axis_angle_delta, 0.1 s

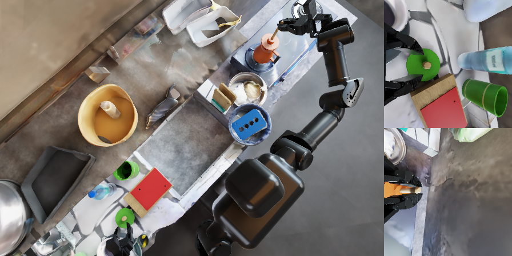R 434 -751 461, 77 8 -64, 10 -99 0, 14. L 296 578 205, 59 -24 -77, -37 -93 0, 47. Camera 245 97 1472, 13 -13 -98, -71 -70 0

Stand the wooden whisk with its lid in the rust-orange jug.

right position: -0.1 0.0 -2.5; rotation: 0.37 0.78 -0.51 0.3; gripper: 0.0
left position: 0.0 0.0 0.0; rotation: -0.28 0.94 0.20 0.1; gripper: 4.7
